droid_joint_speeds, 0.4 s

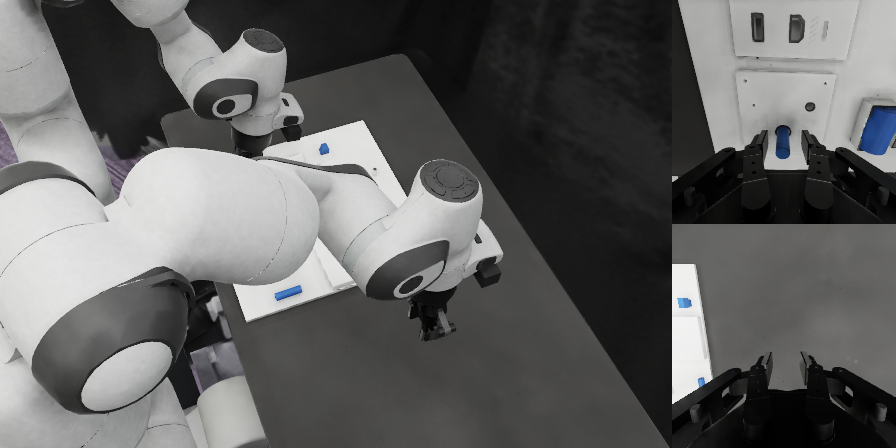R joints 3 -11 10 -149 3 138 -32, 415 -157 187, 0 0 -100, -5 -100 0, 32. L joints 4 -1 9 -164 7 153 -37, 293 324 51, -20 0 -98, -1 -100 0, 38. Camera 86 -585 1140, 24 54 -80, 91 -41 0

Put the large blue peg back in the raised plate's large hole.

[0.00, 0.00, 0.00, 0.00, 0.00, 0.00, 0.00, 0.63, -0.01, 0.00, 0.01, 0.00, 0.02, -0.01, 0.00, 0.55]
